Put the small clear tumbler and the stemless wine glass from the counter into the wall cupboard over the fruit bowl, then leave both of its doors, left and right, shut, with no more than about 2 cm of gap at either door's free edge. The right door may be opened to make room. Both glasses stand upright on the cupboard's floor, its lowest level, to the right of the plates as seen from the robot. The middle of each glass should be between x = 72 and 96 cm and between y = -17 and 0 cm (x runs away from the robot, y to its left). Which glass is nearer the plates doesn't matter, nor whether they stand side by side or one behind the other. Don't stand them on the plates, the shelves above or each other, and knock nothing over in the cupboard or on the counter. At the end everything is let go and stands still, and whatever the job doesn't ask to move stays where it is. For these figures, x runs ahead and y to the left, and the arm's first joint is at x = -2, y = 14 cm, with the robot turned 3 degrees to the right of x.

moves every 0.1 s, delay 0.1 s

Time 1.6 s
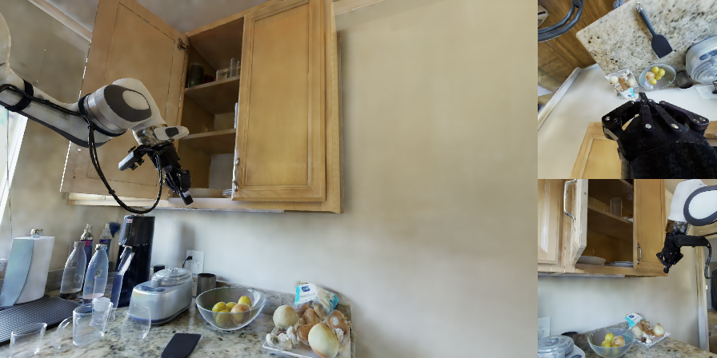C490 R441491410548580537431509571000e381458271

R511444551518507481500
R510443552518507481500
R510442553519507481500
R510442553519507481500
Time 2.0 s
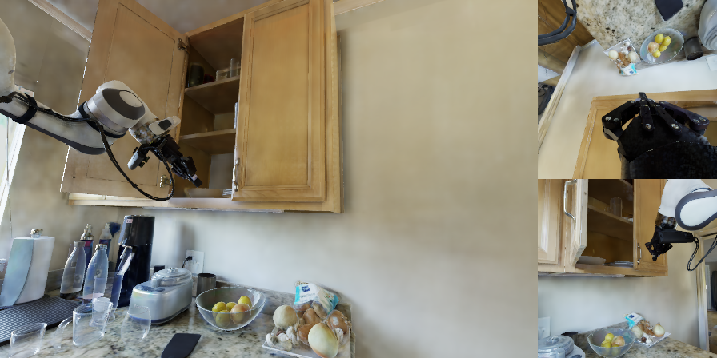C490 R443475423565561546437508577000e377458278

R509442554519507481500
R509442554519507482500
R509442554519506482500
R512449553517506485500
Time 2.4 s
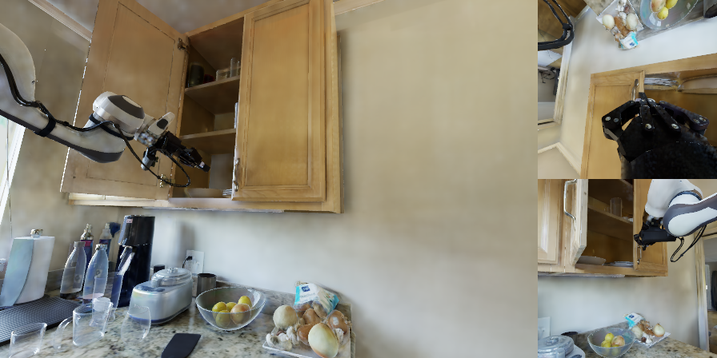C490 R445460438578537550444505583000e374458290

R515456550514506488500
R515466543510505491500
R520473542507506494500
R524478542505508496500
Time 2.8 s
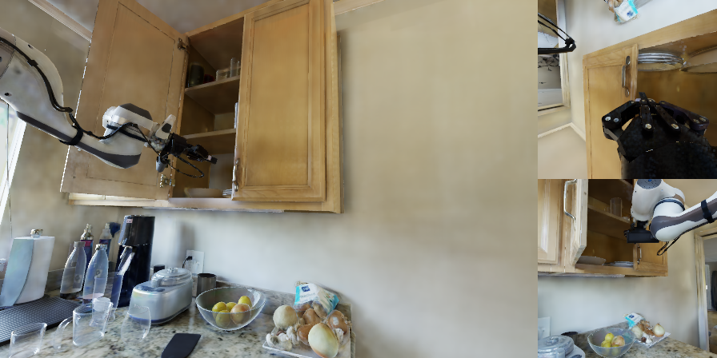C490 R448451450584522549449503586000e377458303

R524481539504508498500
R526483537504508499500
R523482526504506501500
R525481523504506501500
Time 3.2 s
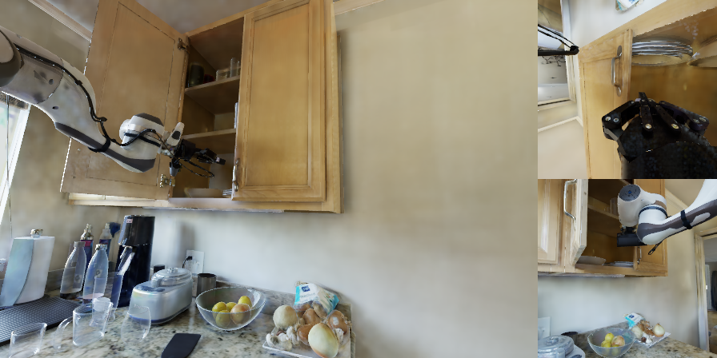C490 R454450461588519543456503590000e384458315

R519483516503505500500
R513487511502505499500
R518491509501507499500
R524493508500510498500
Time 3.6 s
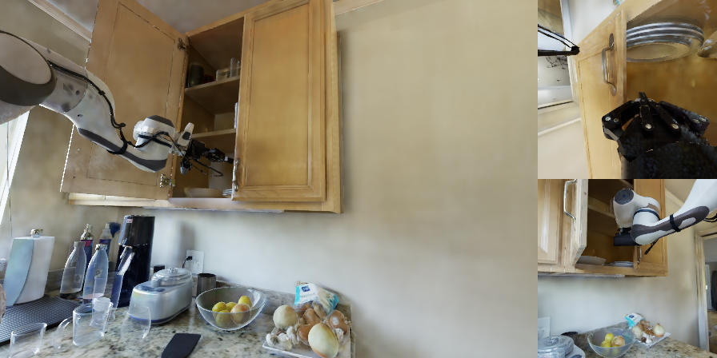C490 R460447465589519541459498591000e388459323

R526494503499511498500
R525494498498510497500
R514495489498508497500
R504494482498505498500
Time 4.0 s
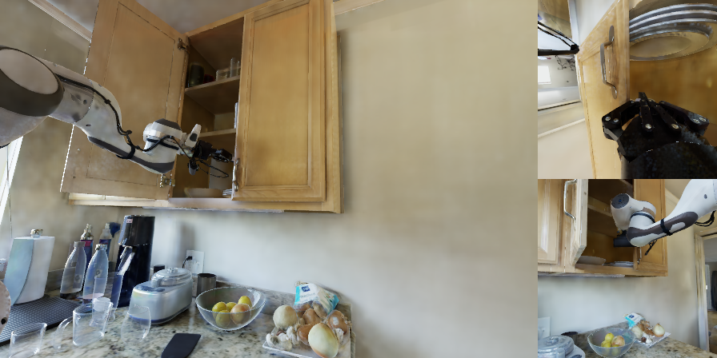C490 R468447465593518533467498594000e386462327

R496494473498503499500
R493496465498502500500
R491501457498501502500
R493505452498500505500
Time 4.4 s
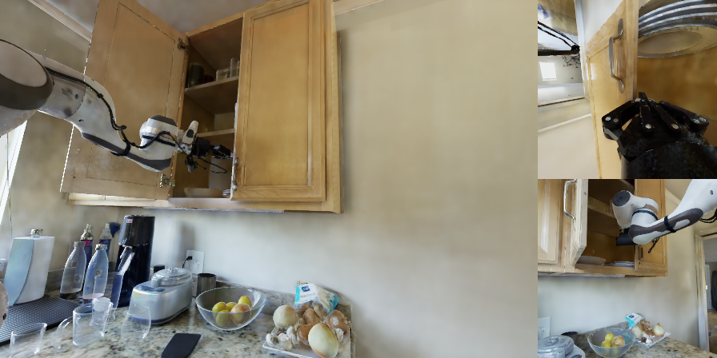C490 R466443457594516530469500595000e385460322

R496510460498500505500
R497512459497499505500
R497511457497500504500
R495507451497499503500
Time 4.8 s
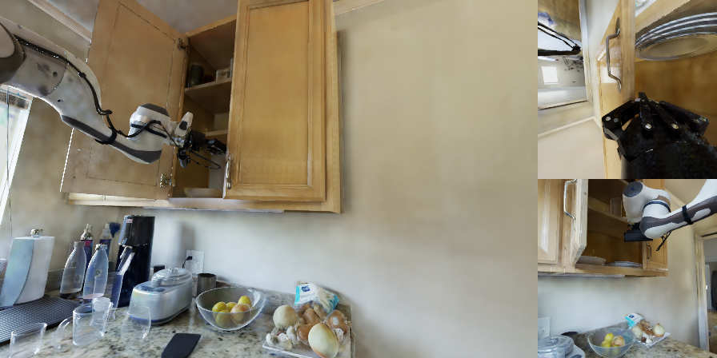C490 R464445446592523531468499595000e384456310

R496502460
R497500455498499500500
R498501452498497501500
R498502447498496502500
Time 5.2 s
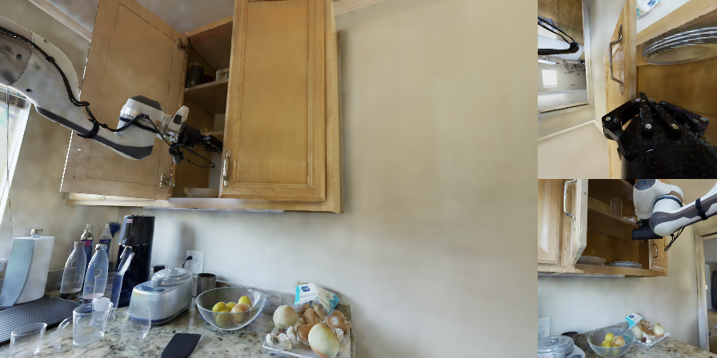C490 R463446435591526532467499594000e378457300

R498502454498496501500
R501502451498496501500
R502504450497494502500
R503506447497493503500
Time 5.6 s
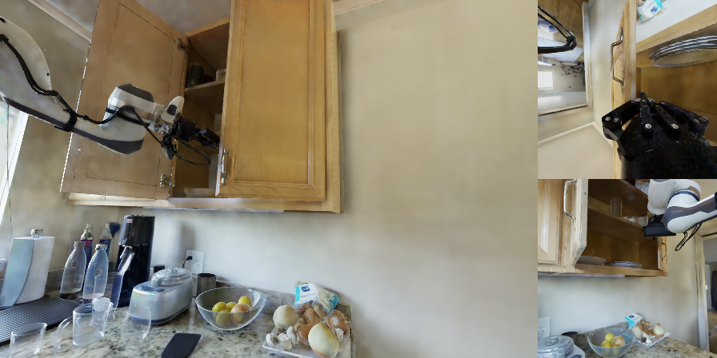C490 R463446423589528536463499593000e372459289

R503505455498494502500
R505506455498494502500
R507507454497493502500
R508507451497492503500
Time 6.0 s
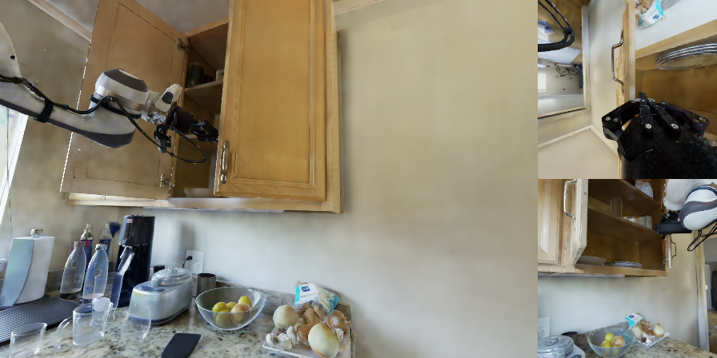C490 R465446410586531540458499591000e369461277

R506506459498493503500
R509506459498493503500
R510507459497492503500
R513507456497491503500
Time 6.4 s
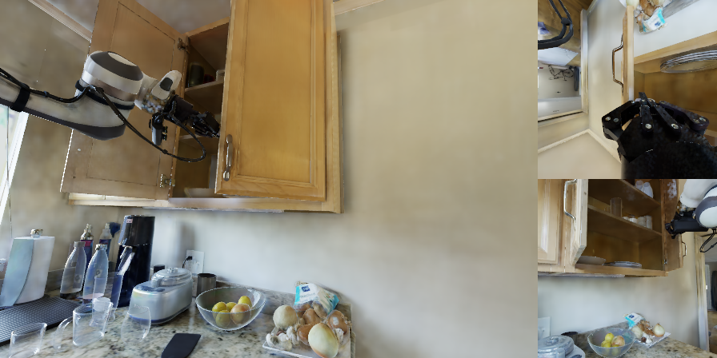C490 R469447398583535543454500589000e370464267

R510505464498492503500
R512505463498491503500
R514506464498491503500
R517506461497490503500
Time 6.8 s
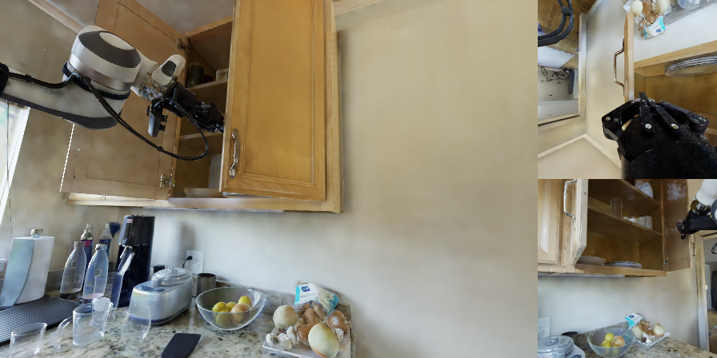C490 R474448386579538548448500586000e372467258

R514505468498491502500
R516505469498491502500
R519505469498491502500
R523505466498490503500
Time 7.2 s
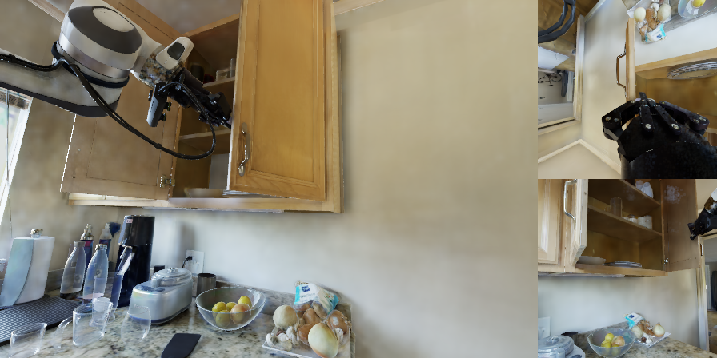C490 R480449376575542552443500582000e376470250

R518504473498491502500
R521504473498491502500
R523505474497491502500
R526505472497491503500
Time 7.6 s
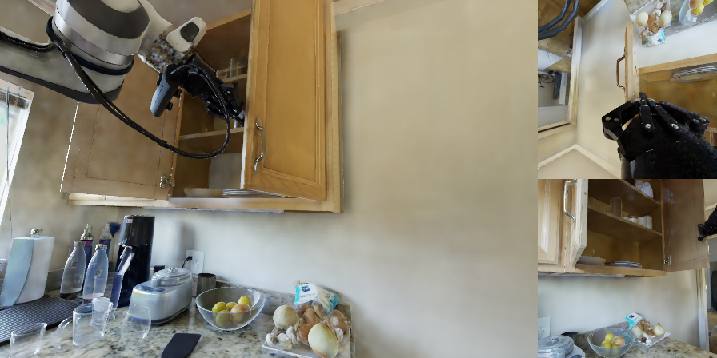C490 R488449367570544556438500579000e380473244

R522504477497492503500
R520502479497492503500
R518500483497493502500
R516499486497494502500
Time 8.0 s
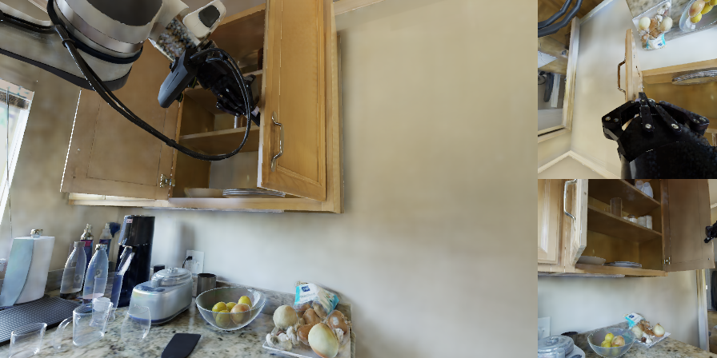C490 R495451360566547559434500575000e385474240

R515498488498494502500
R512498490498495502500
R510498492498495501500
R508498493498496501500
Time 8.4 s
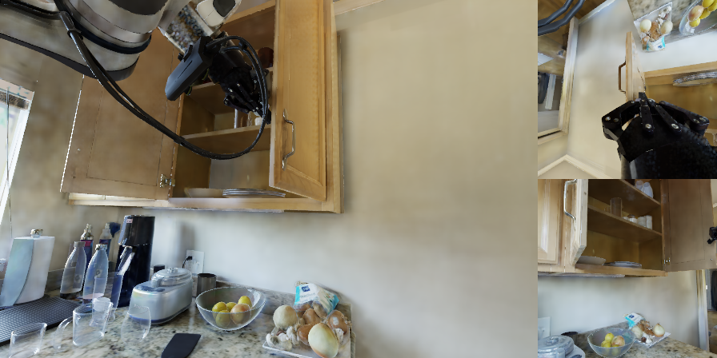C490 R500451356564548560431500573000e388475238

R507498494498496501500
R507498494498496501500
R507498494498496501500
R506498495498496501500
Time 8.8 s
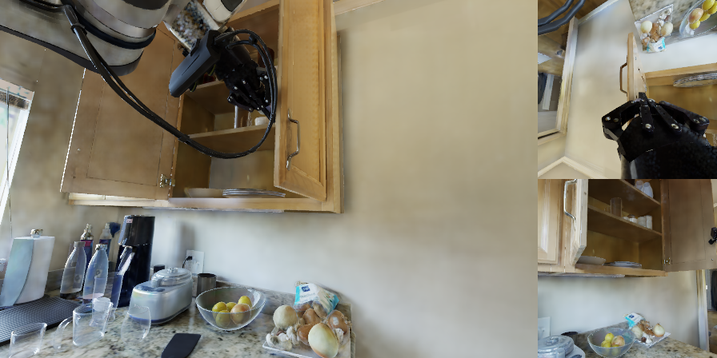C490 R502452355563549561430500572000e390475237

R504498497499497501500
R502497498499497501500
R501497499
R500497499
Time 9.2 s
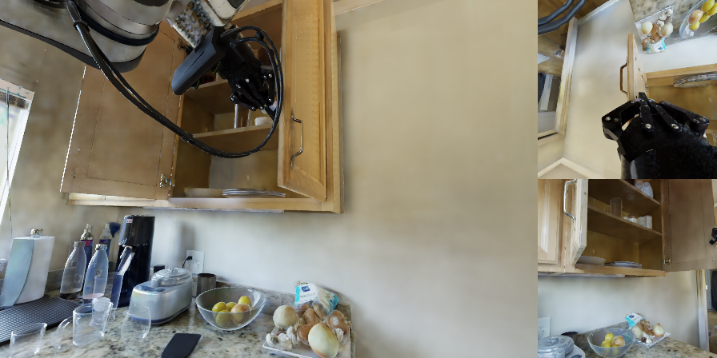C490 R503452354562549561430500571000e391475237

R500498499
R500498500
hold
hold
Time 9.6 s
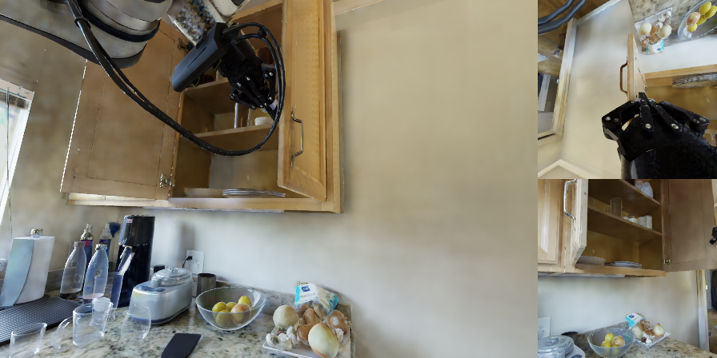C490 R503451354560550562428500570000e392475237

hold
hold
hold
R493506508497500503540
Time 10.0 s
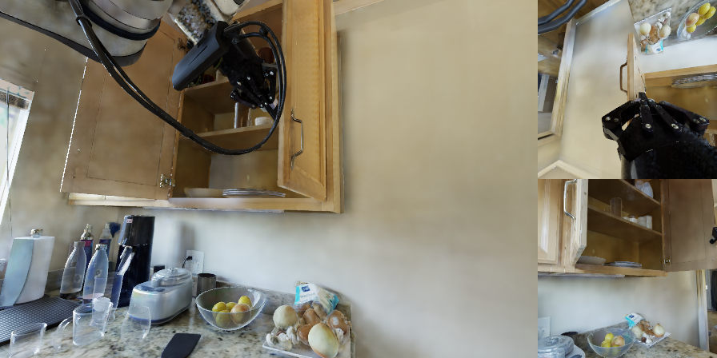C490 R503451354560550562428500569000e392475237

R484511517494500506540
R476516526491499508540
R472516533489500509540
R477513530491501508540
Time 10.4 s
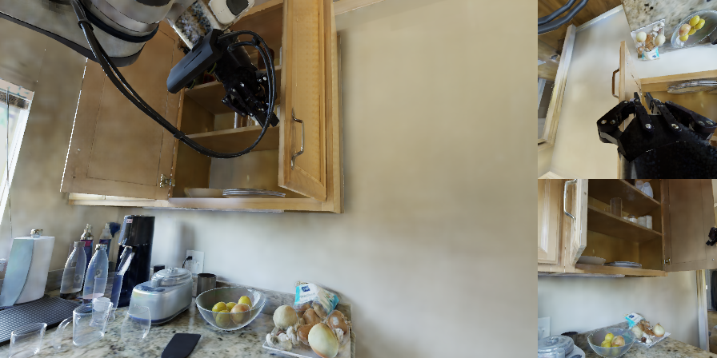C490 R497456359554559560426501567030e393473239

R478514530492502508540
R477517529492502509540
R474520530492502509540
R480515524494502507532
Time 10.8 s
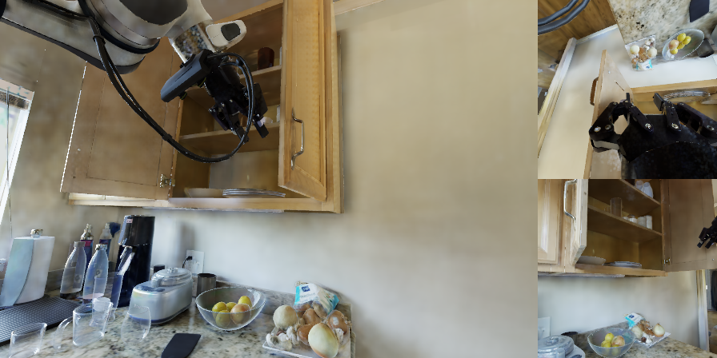C490 R488461368548568555424501565065e394469243

R480516523495502506523
R479519523496502505514
R474523525496502505505
R479520521497503504500
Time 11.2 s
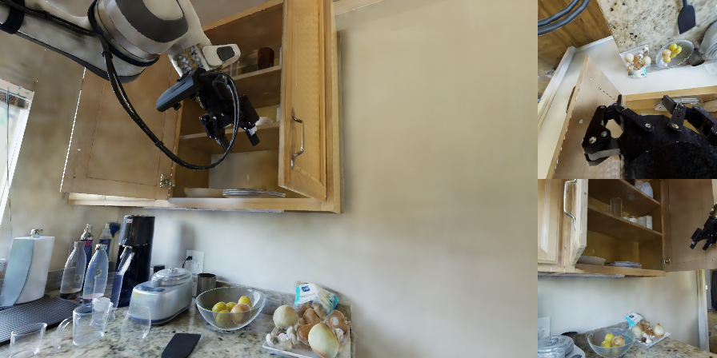C490 R482466375544573552423501564088e395467247

R477524520498502503500
R476528520499502502500
R473532521500501502500
R478527517
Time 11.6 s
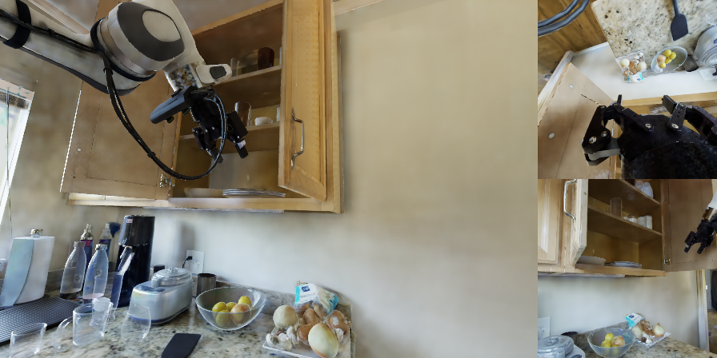C490 R474473381541577550422501563088e395465249

R477528518503501500500
R476530519504501499500
R472534521505501499500
R476529516504501499500
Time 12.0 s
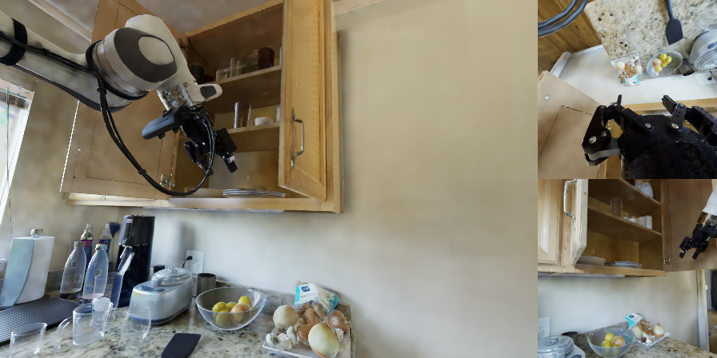C490 R467481387540577551421501561088e394465249

R476530515505501499500
R475530515505500499500
R472533517505500498500
R476528513505501498500
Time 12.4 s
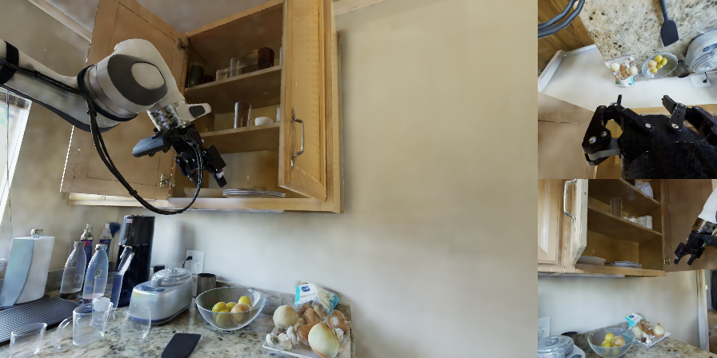C490 R460489393539575553419500559088e393466249

R476529514505501498500
R476530515505501498500
R474534517505500498500
R479529513504501498500
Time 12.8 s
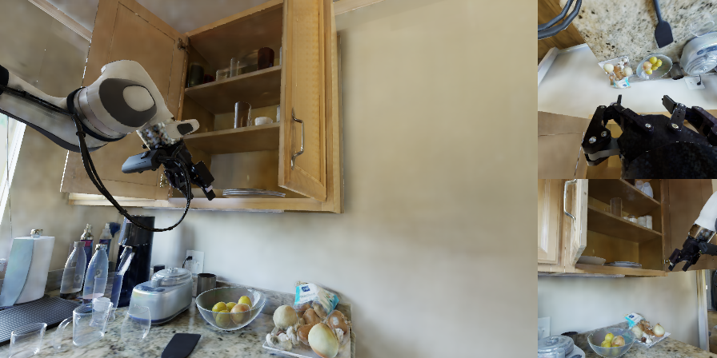C490 R452497398538574556418499557088e392465249

R479530514504501498500
R478531516504500498500
R476534519504500497500
R481530516504501498500
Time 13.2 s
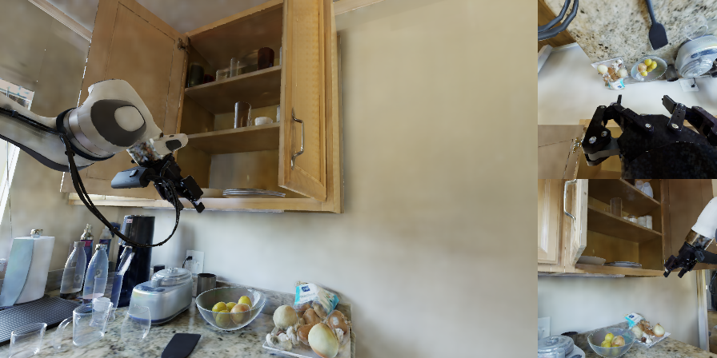C490 R444504403537572558416499555088e391465250

R481531517504501498500
R481532518504501498500
R479535520504500497500
R484530516503501497500
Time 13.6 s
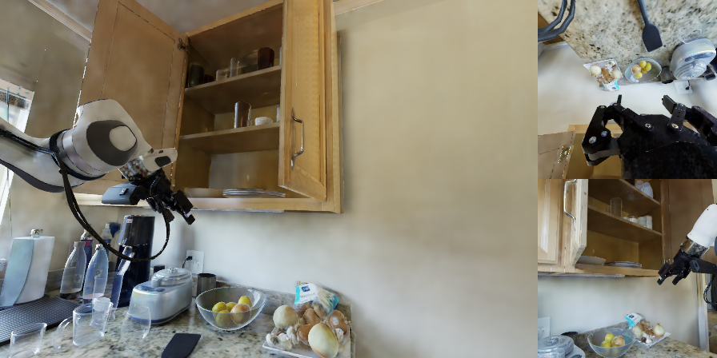C490 R436512409536571561415498552088e390463254

R484532516503501497500
R483532517504501498500
R480535519504500498500
R484531515503501498500
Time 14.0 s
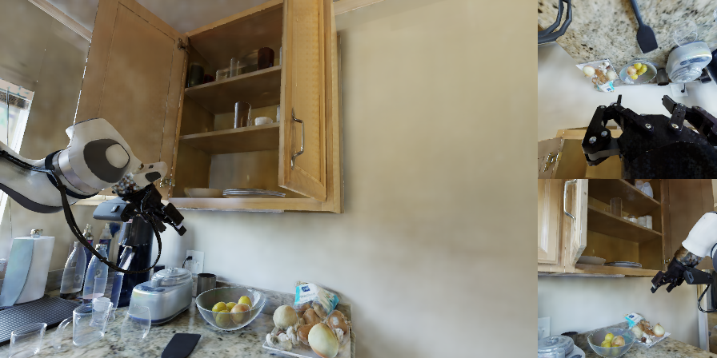C490 R429520414536569563414499550088e388461260

R484532516503500498500
R482533517504500498500
R479536519504500498500
R484532515503500499500
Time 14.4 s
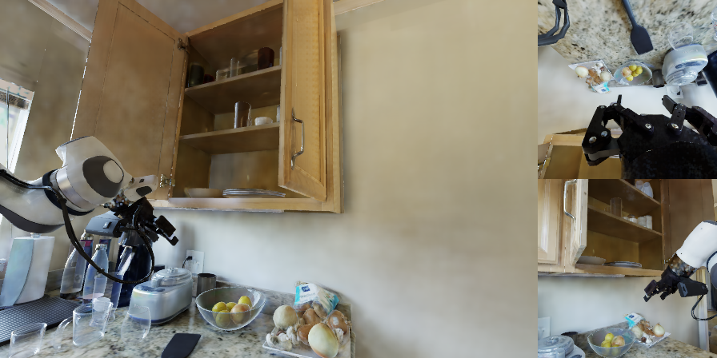C490 R421528419536567565413500549088e384459267

R483534515503500500500
R482534517503499500500
R478537519504499499500
R483531516
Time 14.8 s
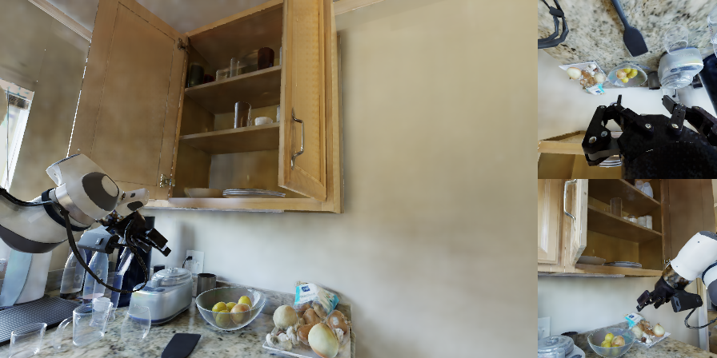C490 R414537424535565567412500547088e377458276

R482531517503499500500
R481531519
R477534521503499500500
R482530517
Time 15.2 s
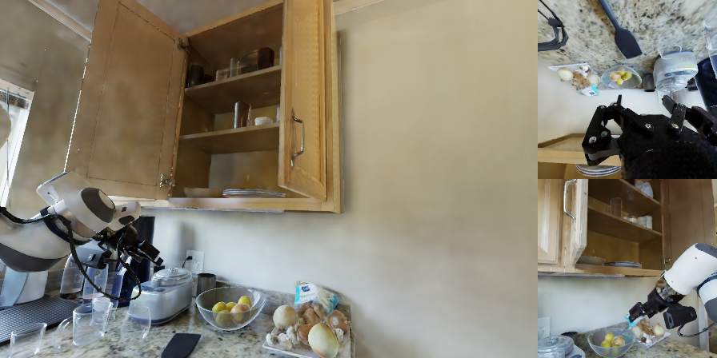C490 R407545430535563569411500545088e369460285

R483531517502499500500
R483531517503499499500
R480534519503499499500
R486529514503500498500
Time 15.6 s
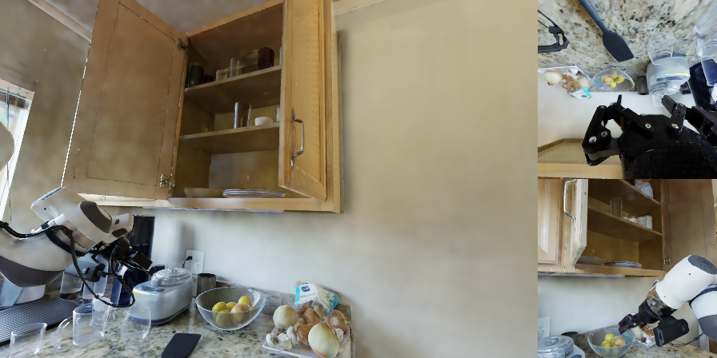C490 R398553436532563571409499541088e362464294

R487530514503500498500
R486531516504500498500
R484535518504500498500
R489532515503501498500
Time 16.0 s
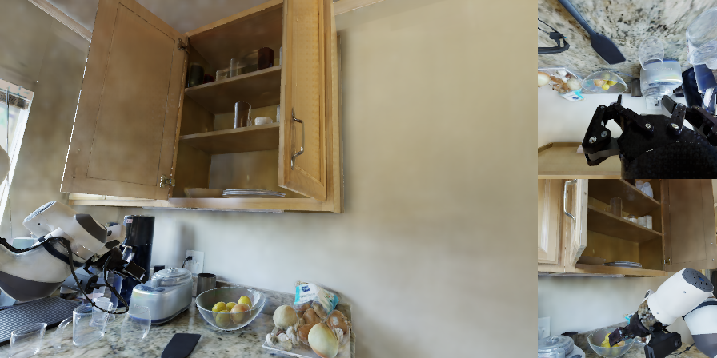C490 R390561441530561573408499539088e354470301

R492530514503501498500
R495526513503501499500
R497524512503501499500
R499523510
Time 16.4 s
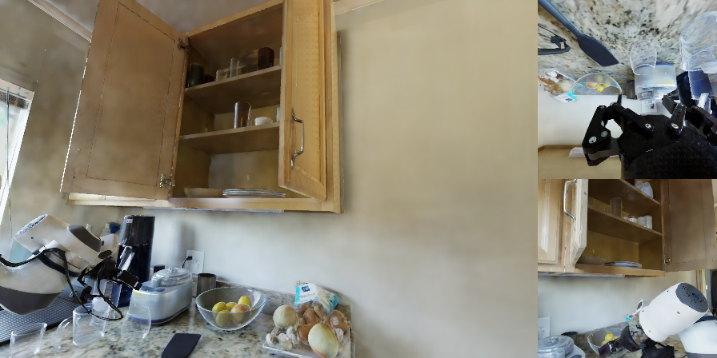C490 R385566444530560574407500537088e347477305

R501521508
R503520507
R504518506
R505518505502501500500
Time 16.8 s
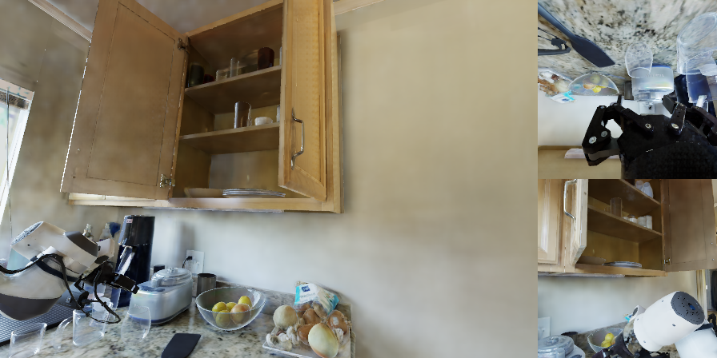C490 R382569447531559575407501537088e344481307

R505518505
R505518505
R507517504
R509515502
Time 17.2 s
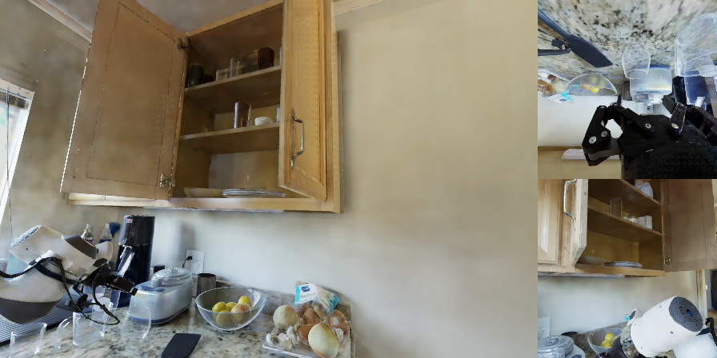C490 R380571448530558576407501536088e342483308

R510513501
R511512500
R511512500
R511512500
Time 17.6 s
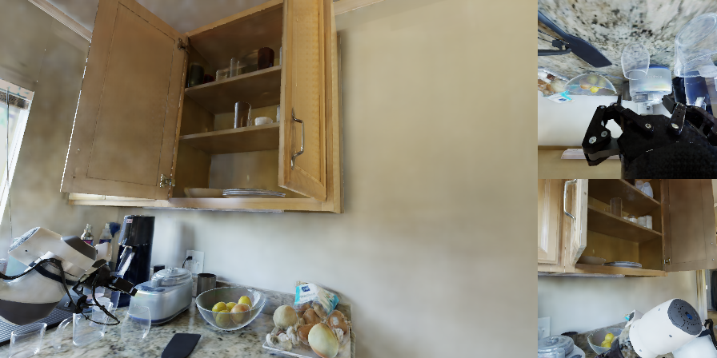C490 R380572448530558576407501536088e341485309

R510511500
R507508499
R503504499
hold
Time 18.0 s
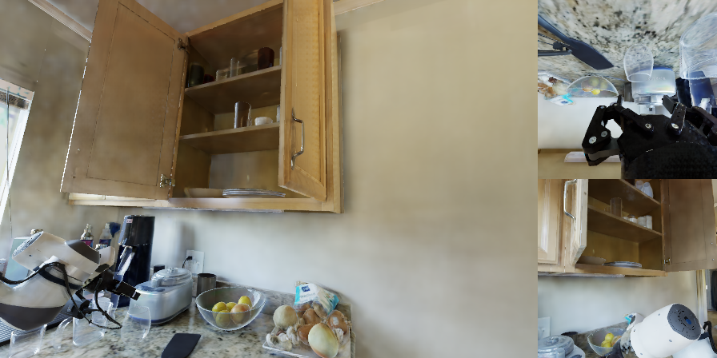C490 R383575449531557576407500538088e340487311

R499499498
R499499498
R499499498
R499499498
R499499498
R499499498
R499499498
R500499498
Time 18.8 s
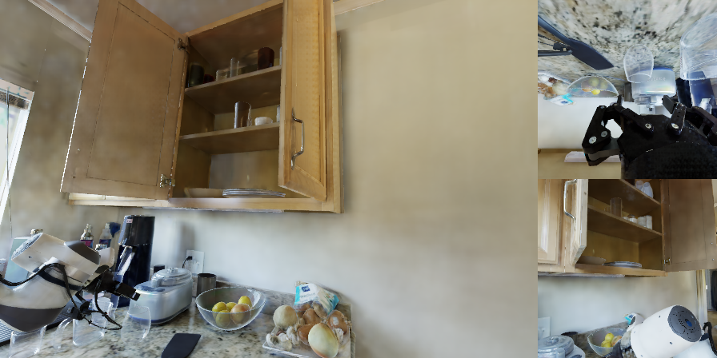C490 R382575449531557576407500538088e340487311

R501499498
R501499499
R501498499
hold
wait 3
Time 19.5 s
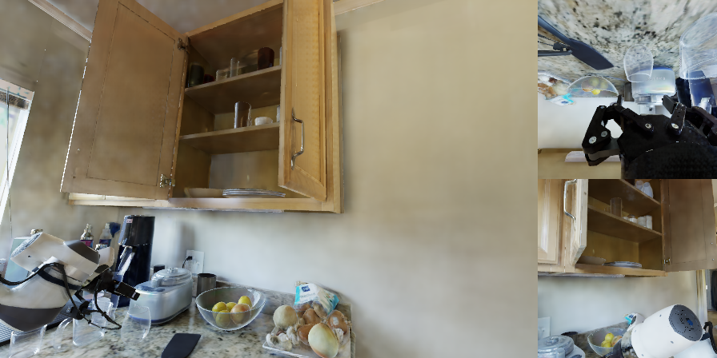C490 R382574448531557576407500538088e340487311

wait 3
R502511506
R504521513
R506533520
R507539527
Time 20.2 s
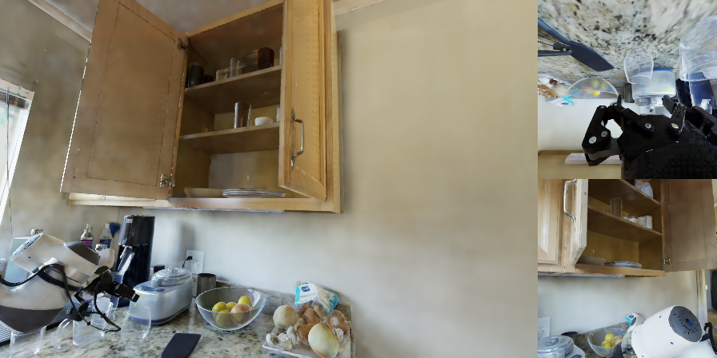C490 R383578448531559575408500538088e340488313

R506535529
R506532528
R505529526503499499500
R503526523503499500500
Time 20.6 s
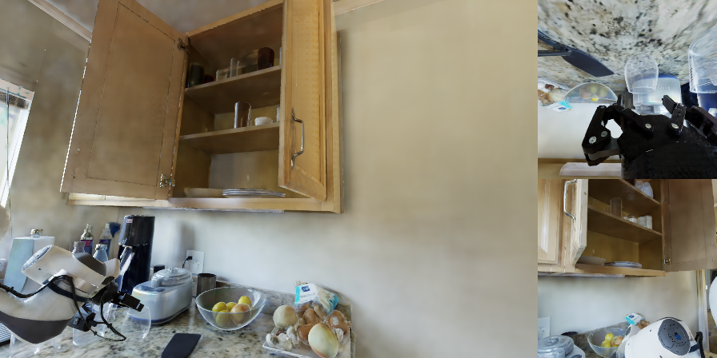C490 R385586454532559574408502538088e339494321

R502523520
R502521518
R502519516
R501518515
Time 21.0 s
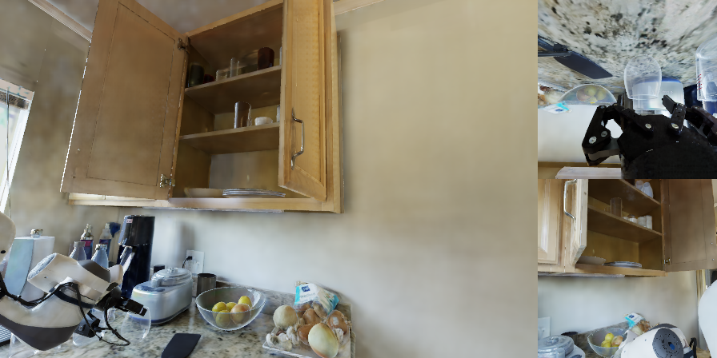C490 R386590457532559575407502538088e338499325

R501517514
R501517514
R501517514
R501515512
